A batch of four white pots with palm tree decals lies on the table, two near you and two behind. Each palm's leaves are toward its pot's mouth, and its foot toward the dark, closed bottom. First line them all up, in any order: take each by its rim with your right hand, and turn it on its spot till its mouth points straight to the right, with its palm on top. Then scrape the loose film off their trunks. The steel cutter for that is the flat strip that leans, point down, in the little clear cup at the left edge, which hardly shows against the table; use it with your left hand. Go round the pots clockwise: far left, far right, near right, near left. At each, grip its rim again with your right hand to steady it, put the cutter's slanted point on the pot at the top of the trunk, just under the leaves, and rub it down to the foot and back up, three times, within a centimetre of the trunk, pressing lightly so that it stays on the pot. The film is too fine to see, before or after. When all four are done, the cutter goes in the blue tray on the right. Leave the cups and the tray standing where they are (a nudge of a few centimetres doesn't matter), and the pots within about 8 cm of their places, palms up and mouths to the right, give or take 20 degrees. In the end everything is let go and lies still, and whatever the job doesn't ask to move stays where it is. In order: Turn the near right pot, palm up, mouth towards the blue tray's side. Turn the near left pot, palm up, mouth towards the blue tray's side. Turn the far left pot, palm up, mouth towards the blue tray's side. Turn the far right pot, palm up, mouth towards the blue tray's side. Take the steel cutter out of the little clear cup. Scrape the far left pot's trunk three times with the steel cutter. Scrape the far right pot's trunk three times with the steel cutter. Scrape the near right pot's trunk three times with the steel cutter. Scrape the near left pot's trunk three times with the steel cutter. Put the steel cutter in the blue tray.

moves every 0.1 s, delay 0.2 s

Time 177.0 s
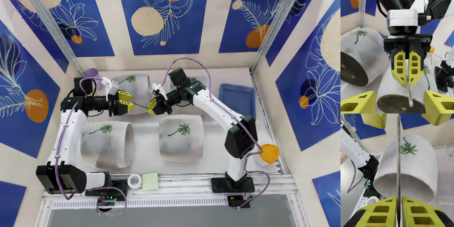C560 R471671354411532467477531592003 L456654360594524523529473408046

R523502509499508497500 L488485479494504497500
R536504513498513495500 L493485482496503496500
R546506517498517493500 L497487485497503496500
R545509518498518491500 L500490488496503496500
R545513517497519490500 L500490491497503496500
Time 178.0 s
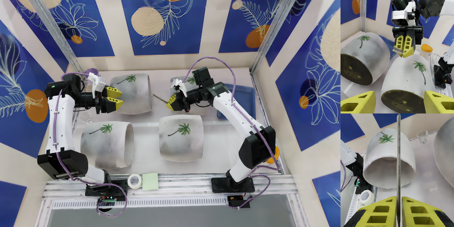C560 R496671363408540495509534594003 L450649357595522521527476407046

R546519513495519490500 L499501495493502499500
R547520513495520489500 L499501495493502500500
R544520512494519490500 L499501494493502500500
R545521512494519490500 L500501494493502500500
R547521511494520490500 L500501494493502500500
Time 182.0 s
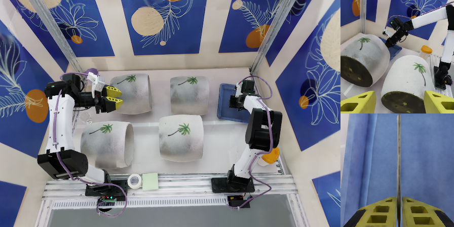C560 R588732403500587550599507488003 L450648357595521521526475407046

R521523503499507494500 L500501494493502500500
R520525501498507494500 L500501494493502500500
R519524499498507494500 L500501494493502500500
R519523498498507494500 L500501494493502500500
R518523497498506495500 L500501494493502500500
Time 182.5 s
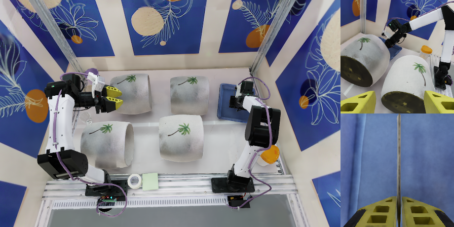C560 R590735406503586551599505486003 L450648357595521521526475407046

R517525495497506495500 L500501494493502500500
R517525494497506495500 L500501494493502499500
R517522493496506495500 L500501494493502499500
R516520493497505495500 L500500494493502499500
R516518493497505495500 L500500494493502499500
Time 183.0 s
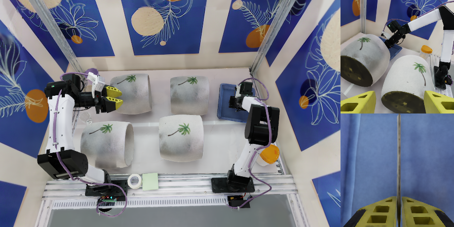C560 R590737407504586552599505484003 L450649357595522521527475407046

R516517493497505495500 L500500494493502499500
R516518492496505495500 L500500494493502499500
R516518492496505495500 L500500494493502499500
R513516492496505496500 L500500494493502499500
R509510494498503497500 L500501494493502499500
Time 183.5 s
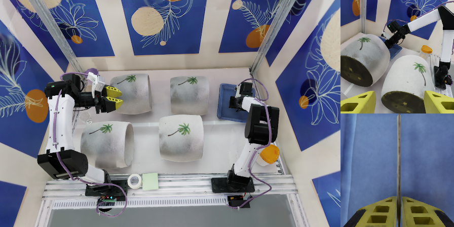C560 R592739407506586551598503483003 L450649357595522521527475407046

R505502499 L500500494493502499500
R502498501 L500500494493502499500
R501498502 L500500494493502499500
L500500494493502499500
L500501494493502499500
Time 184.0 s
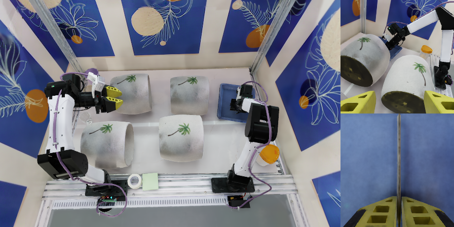C560 R594742405510587549598500480003 L450649357595522521527475407046

L500500494493502499500
L500500494493502499500
L500500494493502499500
L500500494493502499500
L500500494493502499500
L500500494493502499500
L500500494493502499500
L500500494493502499500
L500500494493502499500
L500500494493502499500
L500500494493502499500
L500500494493502499500
R500499500500500500534 L501500494494500499500
R500499500500500500534 L501500494494500499500
R500499500500500500519 L501500494494500499500
L501501494494500499500
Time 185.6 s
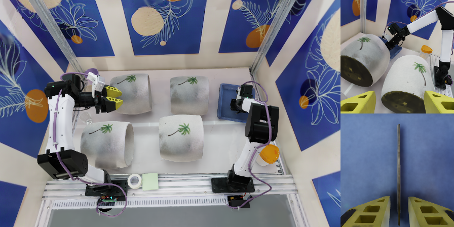C560 R595742405510587549598500480036 L450649357595522521527475407046

L501501494494500499500
L501501494494500499500
L501501494494500499500
L501501494494500499500
R499487496 L501501494494500499500
R498476493 L501500494494500499500
R497456488 L501500494494500499500
R497437486 L501500494494500499500
R496425486 L501500494494500499500
R496423486 L501500494494500499500
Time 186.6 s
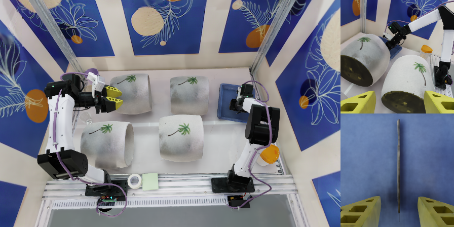C560 R594735402510587548598500480036 L450649357595522521527475407046

R496441484 L501500494494500499500
R495458482496500501500 L501500494494500499500
R495480483495500501500 L501500494494500499500
R496490486496500501500 L501501494494500498500
R497493490 L501501494494500498500
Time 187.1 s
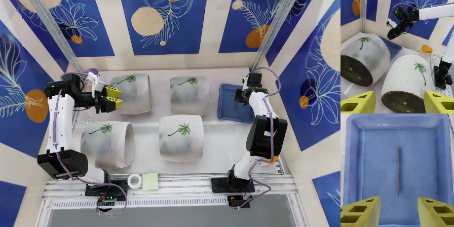C560 R594713400511586550598500479036 L450648357595522521527475407046

R498490494 L501501494494500498500
R498489496 L502501494494500498500
R498489497 L502501494494500498500
R499489498 L502501494494500498500
R499493499 L502501494495500499500
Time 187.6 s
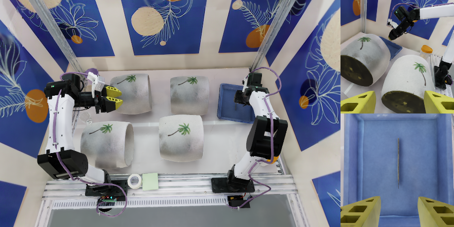C560 R593713398510587548598500479036 L450648357595522522527474407046

R499497500 L502501494495501499500
L502501494496501499500
L502501494496501499500
L502501494495501499500
L502501494495501499500
L501500494496501499500
L501501494496500499500
L501500494495500499500
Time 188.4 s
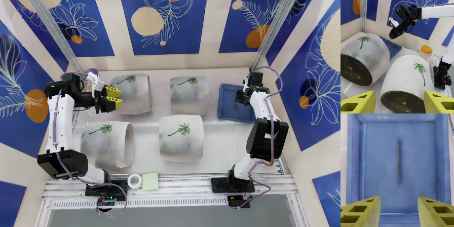C560 R593712397510587549598500479036 L450649357595522522527474407046

L501500494495500499500
L501498494496500499500
L501499494496500499500
L501499494495500499500
L501499494495500499500
L501498494495500499500
L501499494495500499500
L501499494495500499500
L501499494495500499500
L501499494495500499500
L501499494495500499500
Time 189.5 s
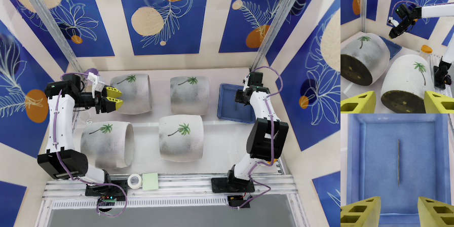C560 R593711398510587549598500479036 L450649357595522521527475407046

L501499494495500499500
L501499494495500499500
L501499494495500499500
L501499494495500499500
L501499494495500499500
L501499494495500499500
L502499494494500499500
L502500494494500498500
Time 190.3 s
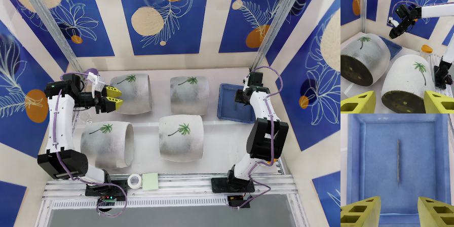C560 R593711398510587549598500479036 L450649357595522521527475407046

done
